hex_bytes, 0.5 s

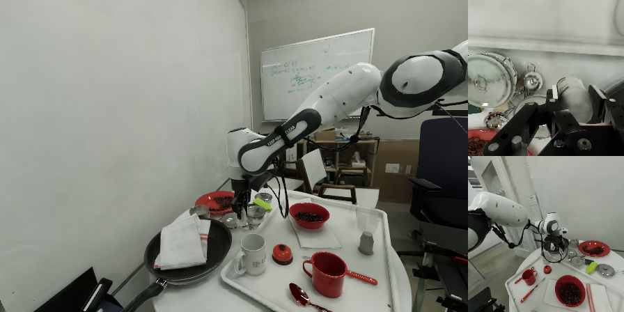R 3 417 668, -1 100 2, -51 1 -86, 38. Camera 527, -2 25 97, 100 7 0

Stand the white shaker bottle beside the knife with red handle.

8018047FE800800800FEA
